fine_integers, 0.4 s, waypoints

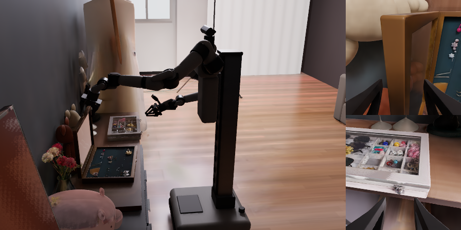R 384 -279 64, 93 15 -34, 16 -99 0, 35. L 715 208 253, 39 -3 -92, -92 7 -39, 51. Base. Camera 450 1911 853, -10 -93 -34, -99 11 0
38432,-27908,6413,-24899,-1983,-17478,3470,71547,20778,25277,-19358,20823,-4206,5121,0,0,0

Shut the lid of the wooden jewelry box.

38436,-27881,6394,-24861,-2055,-17439,3488,66042,20538,26096,-17937,19455,-6380,4521,1,0,-36
